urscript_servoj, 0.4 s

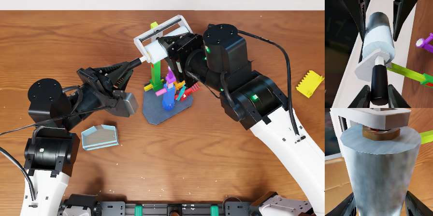R joints 36 84 86 -28 -11 90, 361 30 370, 63 65 -44, -37 -24 -90, 45. L joints -5 55 50 -5 40 67, 310 118 368, 72 -69 -13, -40 -25 -88, 16. Camera 29 36 909, 33 0 -94, 0 -100 0
servoj([0.6221, 1.4742, 1.5017, -0.4862, -0.1874, 1.5719]) # right
rq_move(131) # right
servoj([-0.0853, 0.9523, 0.8717, -0.0922, 0.6905, 1.1775]) # left
rq_move(209) # left

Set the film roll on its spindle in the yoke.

servoj([0.6233, 1.4755, 1.4961, -0.4806, -0.1921, 1.5698]) # right
rq_move(136) # right
servoj([-0.1338, 0.9832, 0.8758, -0.0563, 0.6395, 1.1666]) # left
rq_move(255) # left
